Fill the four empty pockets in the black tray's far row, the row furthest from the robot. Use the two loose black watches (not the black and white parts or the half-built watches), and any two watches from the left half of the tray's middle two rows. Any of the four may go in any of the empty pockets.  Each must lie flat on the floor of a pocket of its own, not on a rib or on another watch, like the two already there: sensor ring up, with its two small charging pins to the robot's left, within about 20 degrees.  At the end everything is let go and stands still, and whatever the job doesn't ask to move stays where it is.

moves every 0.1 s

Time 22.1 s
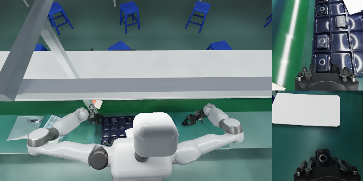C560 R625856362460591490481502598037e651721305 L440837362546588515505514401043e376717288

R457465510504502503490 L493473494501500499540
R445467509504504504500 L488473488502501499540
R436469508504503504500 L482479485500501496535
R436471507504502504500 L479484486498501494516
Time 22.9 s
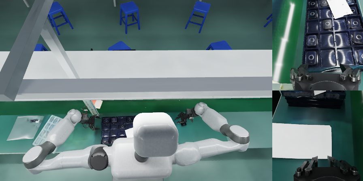C560 R601844363457590495486499599029e654720295 L434829352550586509503509400089e375726268

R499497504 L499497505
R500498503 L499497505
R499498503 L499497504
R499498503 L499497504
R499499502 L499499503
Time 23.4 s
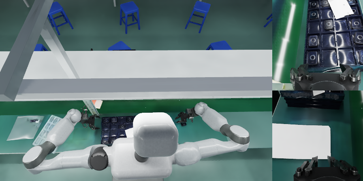C560 R601843364456590496487498599029e654720295 L433828352550586510503510401089e375726268

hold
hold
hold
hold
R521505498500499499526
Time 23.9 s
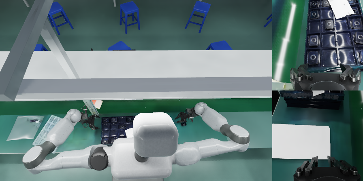C560 R602843364456590496486497599033e654720295 L433828353550586511503510401089e375726268

R541510496500498498526
R557514495499498497518
R560514496498497498505
R549517498498497498500
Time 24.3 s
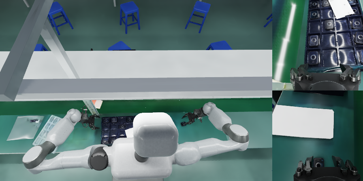C560 R622847364458591494481497598054e654720297 L433828353550586511503511401089e375726268

R536521499498497498500
R517514497498498499500
R507507496
R500502498
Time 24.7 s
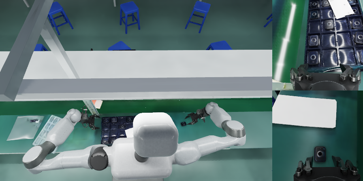C560 R628851365459591493479499598054e652720303 L433828353550586511503510401089e375726268

R501502498
R501501497
R500501497
R500501498
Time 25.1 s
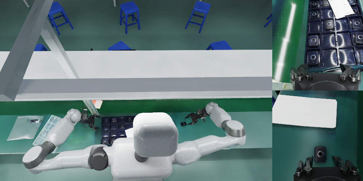C560 R628852364459591492479499598054e652720303 L433828353550586511503510401089e375726268

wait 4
R494507497
R488514493499501499500
R488516492
R492514495
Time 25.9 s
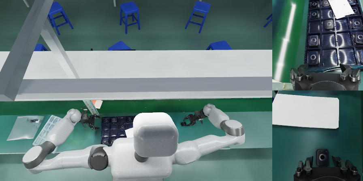C560 R625857362460591492480500598054e652721304 L433828353550586511503510401089e375726268

R496512498
R498510499
R499508500
R500507500
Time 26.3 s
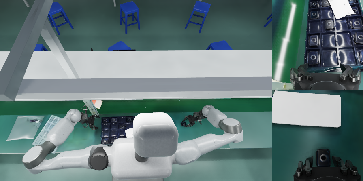C560 R625860362460591492480500598054e651722307 L433828353550586511503510401089e375726268

R499504501500500500472
R499502501500500500472
R499500501500500500481
R499500501500500500489
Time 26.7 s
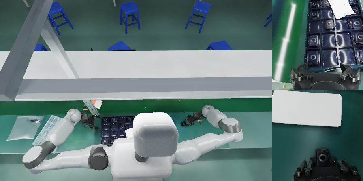C560 R625861362460591491480500598039e650722308 L433828353550586511503510401089e375726268

R499500501500501500489
R499500501500501500489
hold
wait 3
R500497501
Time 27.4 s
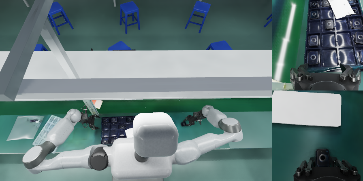C560 R625861362460591491481501598039e651722308 L433828353550586511503510401089e375726268

R499495501
R499490501
R499486502
R495480504
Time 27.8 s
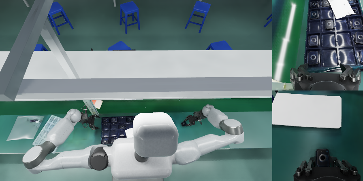C560 R625858361461591490481502598039e652721305 L433828353550586511503510401089e375726268

R491476505
R474471507502501502490
R461468508503503503490
R448469509503503504490
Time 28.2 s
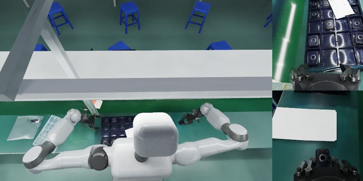C560 R614847362459591493484501599039e654720297 L433828353550586511503510401089e375726268

R442472508503503504490
R438474507503502504490
R438476507503502503490
R437479507503502502490
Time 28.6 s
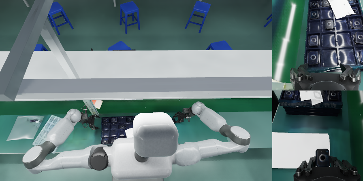C560 R591839364456590497490498599039e654719295 L433828353550586511503510401089e375726268

R436480506502502502490
R436481503502501502490
R436483503
R435485501501499501490
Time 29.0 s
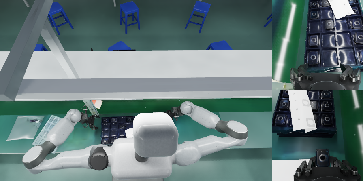C560 R566832366454589501494495600039e652717304 L433828353550586511503510401089e375726268

R436487501501499500490
R435489499501499499490
R435491498e477497547
R434493497501498500490e472499550
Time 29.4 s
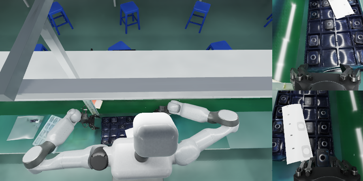C560 R541828367456589504496494600039e643714322 L433828353550586511503510401089e375726268

R434495498
R435497497501498499490
R435499498
R434501496
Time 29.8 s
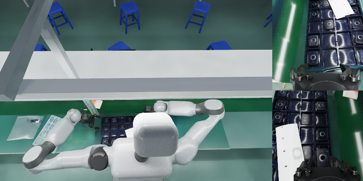C560 R516827367457590505496493600039e628716341 L433828353550586511503510401089e375726268

R435504498e443497548
R436507498e437494545
R439509500501498499490
R443510500
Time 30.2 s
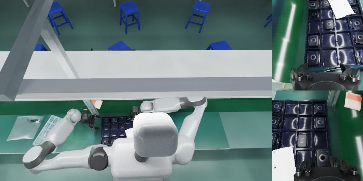C560 R492830367457590505496493600039e606717356 L433828353550586511503510401089e375726268

R447510498e443501524
R459512498e449494518
R471513501502498498490
R485508501
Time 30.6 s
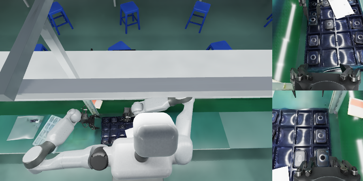C560 R478835366457590505495493600039e589717362 L433828353550586511503510401089e375726268

R493502498
hold
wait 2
R499505501500501501490
R499512502
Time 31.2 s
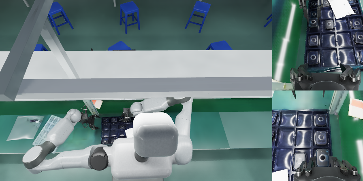C560 R477837366457590505496492600039e587718363 L433828353550586511503510401089e375726268

R500514501e490496502
R500511500e487491502
R501507502
R501507502
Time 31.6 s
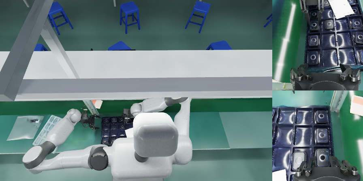C560 R477841366457590505496493600039e584718363 L433828353550586511503510401089e375726268

R500505501500500500514
R501503499500500500505
Re495493501
Re495493501
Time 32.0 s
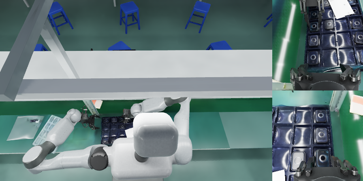C560 R477842366456590505496493600044e583718363 L433828353550586511503510401089e375726268

hold
hold
hold
R500493500
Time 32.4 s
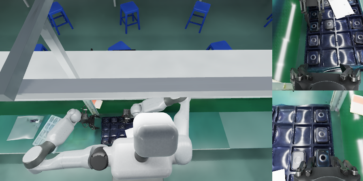C560 R477842366457590505496492600043e583716363 L433828353550586511503510401089e375726268

R500486500
R505471496499501502500
R511460492499501503500
R525464481499500505540e535467486
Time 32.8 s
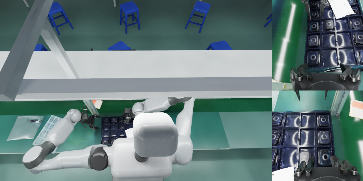C560 R480830362454588503496494600049e590710361 L433828353550586511503510401089e375726268

R536473471498499507540e545471480
R540487472498499505535
R532491479498500504516
R518496489498501502507
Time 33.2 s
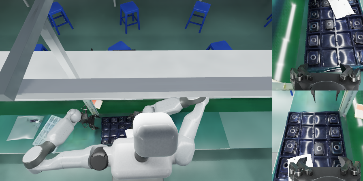C560 R492825352448585500494497600088e604703355 L433828353550586511503510401089e375726268

R507498498
R501499502
hold
hold
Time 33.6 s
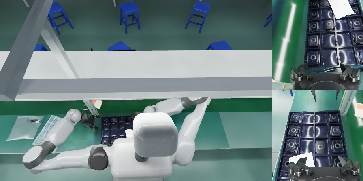C560 R493824351447585499495497600089e606703354 L433828353550586511503510401089e375726268

hold
hold
hold
hold
